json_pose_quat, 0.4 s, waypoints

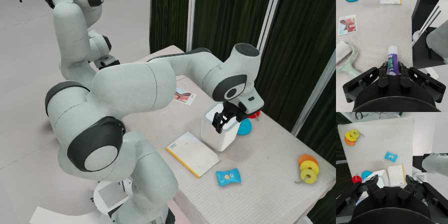R 340 -259 312, 2 0 -100, -100 3 -2, 85. L 199 392 40, 10 -55 -83, -98 -18 0, 32. Camera -205 -661 1092, 38 55 -74, 83 -56 1
{"right": {"position": [0.340, -0.259, 0.312], "rotation": [0.006, -0.697, 0.717, -0.007], "gripper": 0.085}, "left": {"position": [0.199, 0.392, 0.040], "rotation": [0.188, 0.733, -0.614, 0.224], "gripper": 0.032}}

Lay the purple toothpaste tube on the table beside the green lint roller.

{"left": {"position": [0.200, 0.392, 0.028], "rotation": [0.189, 0.733, -0.614, 0.225], "gripper": 0.000}}
